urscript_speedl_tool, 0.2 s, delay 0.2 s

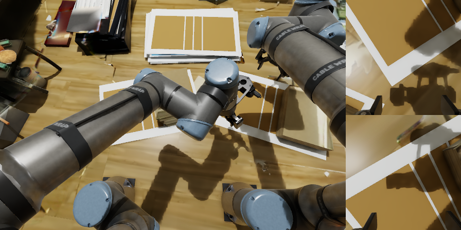R 397 626 420, 6 99 -15, 66 -15 -74, 88. L 188 619 220, 28 96 0, 59 -18 -79, 78. Camera 753, -2 94 35, 100 3 0

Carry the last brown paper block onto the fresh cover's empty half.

speedl(in_tool([-0.171, -0.247, -0.026, 0.12, 0.16, -0.21]), a=5) # right
rq_move(0) # right
speedl(in_tool([-0.141, -0.190, -0.080, -0.34, 0.10, -0.28]), a=5) # left
rq_move(29) # left
